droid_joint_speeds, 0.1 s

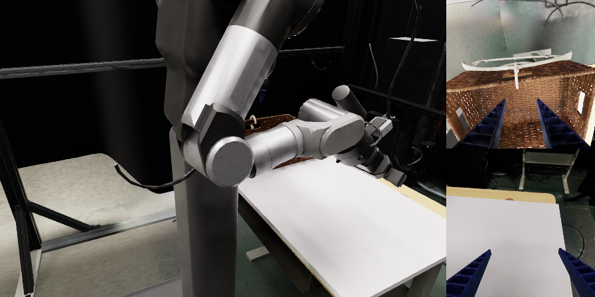R joints 24 -12 6 -134 -12 49 -94, 338 -230 201, 79 10 -60, 14 -99 2, 103. L joints -29 40 20 -78 31 107 20, 371 463 208, 5 4 -100, 99 -11 4, 48. Camera -300 -676 594, 37 82 -43, 91 -41 0

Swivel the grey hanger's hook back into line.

[0.00, 0.00, 0.00, 0.00, 0.00, 0.00, 0.00, 0.00, -0.13, 0.06, 0.01, 0.31, -0.01, -0.02, -0.04, 0.56]
